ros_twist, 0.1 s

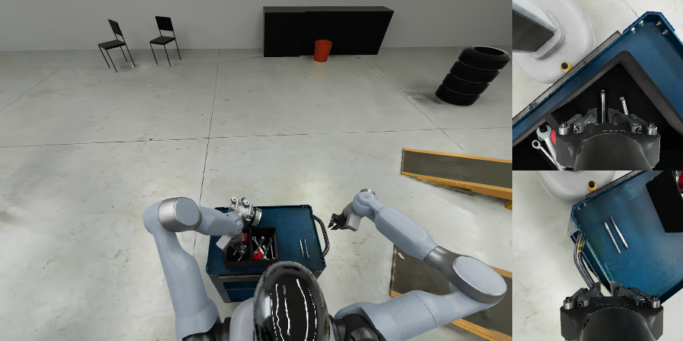R 452 -328 166, 15 19 -97, 46 85 24, 17. L 375 138 55, -6 -8 -99, 62 78 -10, 20. Camera -44 59 1158, 68 -1 -74, -2 -100 -1

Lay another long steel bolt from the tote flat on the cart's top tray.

right_twist: {linear: {x: 0.000, y: 0.000, z: 0.000}, angular: {x: 0.00, y: 0.00, z: 0.00}}
right_gripper: {position: 0.018}
left_twist: {linear: {x: 0.004, y: -0.007, z: -0.055}, angular: {x: 0.00, y: -0.03, z: 0.00}}
left_gripper: {position: 0.018}
